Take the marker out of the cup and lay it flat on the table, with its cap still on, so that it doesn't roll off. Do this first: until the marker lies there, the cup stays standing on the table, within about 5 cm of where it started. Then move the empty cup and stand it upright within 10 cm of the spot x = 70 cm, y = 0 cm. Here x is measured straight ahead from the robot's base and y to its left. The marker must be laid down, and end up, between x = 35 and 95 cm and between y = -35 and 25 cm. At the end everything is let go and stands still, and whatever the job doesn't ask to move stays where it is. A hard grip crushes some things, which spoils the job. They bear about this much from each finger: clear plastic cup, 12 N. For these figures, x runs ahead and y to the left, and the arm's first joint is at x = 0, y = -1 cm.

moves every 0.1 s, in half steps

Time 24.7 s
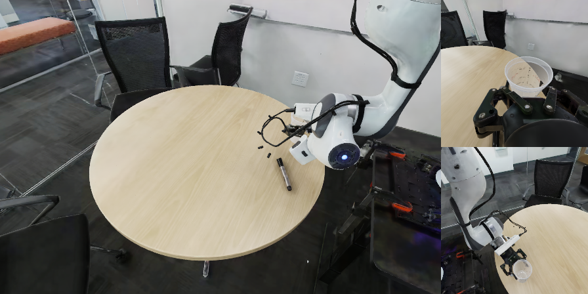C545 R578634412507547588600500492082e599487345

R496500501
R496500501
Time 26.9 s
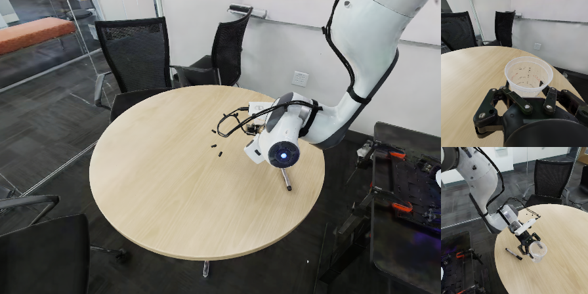C545 R542632412508547588600500491082e593496345

R402510501
R419510502
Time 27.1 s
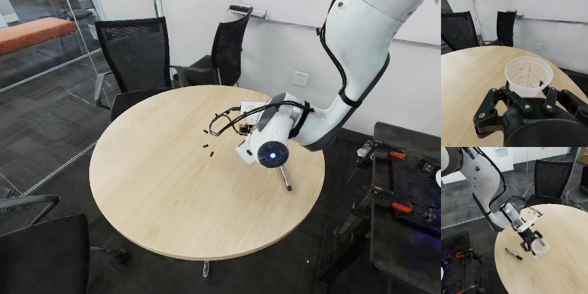C545 R536632412508548588600500491082e591498345

R416512502
R411512501
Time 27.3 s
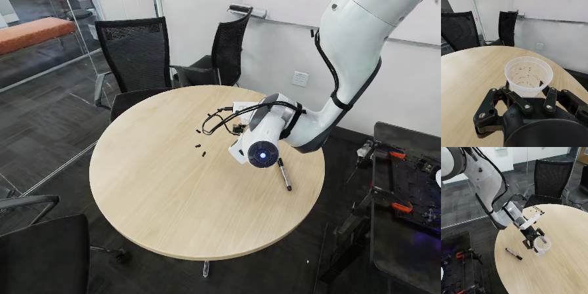C545 R531633412508548588600500491082e590501345

R399512501
R415510500
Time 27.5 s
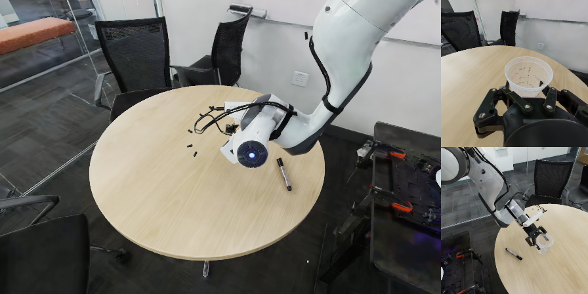C545 R525632412508548588600500491082e589504345

R413518501
R411528501
